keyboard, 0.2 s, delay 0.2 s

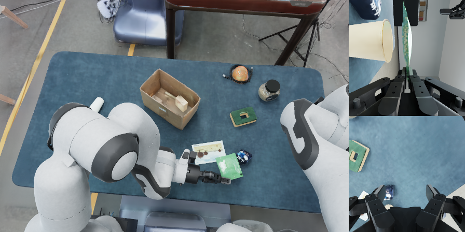R 453 848 288, -1 100 0, 70 1 -71, 70. L 209 979 153, 98 4 -19, 4 -100 0, 4. Camera 1087, 1 92 40, 100 -1 0

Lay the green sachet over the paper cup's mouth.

L> d5 f2 s1 x3
